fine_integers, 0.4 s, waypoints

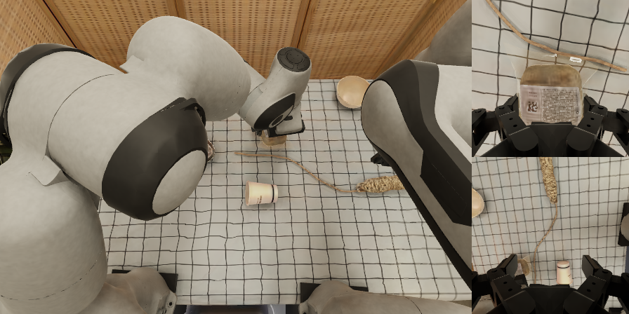R 337 -248 331, 3 0 -100, -100 2 -3, 85. L 484 -76 58, 3 1 -100, -23 97 0, 75. Camera 71 10 846, 37 2 -93, 7 -100 0
33730,-24820,33095,-21783,22283,-336,8495,48372,-7622,5784,-3670,30923,119,7511

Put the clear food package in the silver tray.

33728,-24820,33094,-21783,22283,-335,8495,47172,-7198,6695,-3716,31223,27,7500
